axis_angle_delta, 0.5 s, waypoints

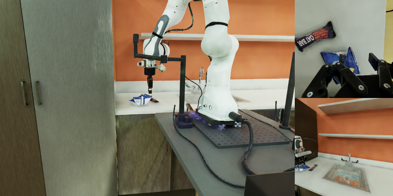R 376 295 100, 5 -1 -100, -100 8 -5, 62. Camera -951 473 350, 97 -12 -22, -12 -99 0

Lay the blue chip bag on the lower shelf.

position: 1.2 0.9 -3.8; rotation: 0.21 -0.61 -0.76 1.3; gripper: 6.2
